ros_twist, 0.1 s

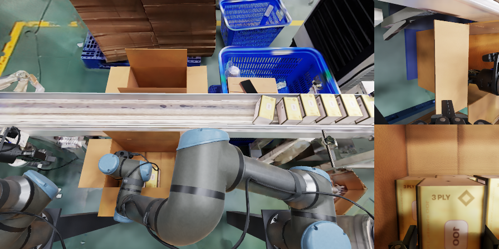R 232 199 -191, 0 0 -100, 1 -100 0, 75. L 271 478 29, 0 -67 -74, 0 -74 67, 0. Camera 99 -99 802, 40 0 -92, 1 -100 0

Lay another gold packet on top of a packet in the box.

right_twist: {linear: {x: 0.000, y: -0.010, z: 0.153}, angular: {x: 0.00, y: 0.00, z: 0.00}}
right_gripper: {position: 0.074}
left_twist: {linear: {x: 0.000, y: 0.000, z: 0.000}, angular: {x: 0.00, y: 0.00, z: 0.00}}
left_gripper: {position: 0.000}
